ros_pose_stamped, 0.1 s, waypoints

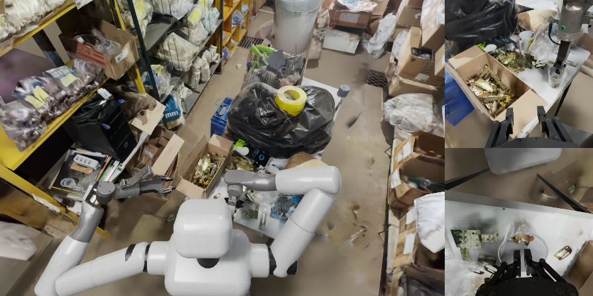R 267 -91 81, 0 -1 -100, 17 98 -1, 6. L 303 176 245, 36 -84 -40, -92 -39 0, 35. Camera -138 -31 1199, 55 0 -84, 2 -100 2
right_pose: {position: {x: 0.2666, y: -0.0911, z: 0.0812}, orientation: {x: -0.087, y: -0.996, z: 0.003, w: 0.000}}
right_gripper: {position: 0.0059}
left_pose: {position: {x: 0.3030, y: 0.1756, z: 0.2446}, orientation: {x: 0.699, y: -0.462, z: 0.455, w: 0.302}}
left_gripper: {position: 0.0347}

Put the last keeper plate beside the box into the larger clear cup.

right_pose: {position: {x: 0.2708, y: -0.0889, z: 0.0960}, orientation: {x: -0.081, y: -0.997, z: 0.001, w: -0.003}}
right_gripper: {position: 0.0060}
left_pose: {position: {x: 0.3031, y: 0.1752, z: 0.2448}, orientation: {x: 0.698, y: -0.464, z: 0.455, w: 0.302}}
left_gripper: {position: 0.0360}
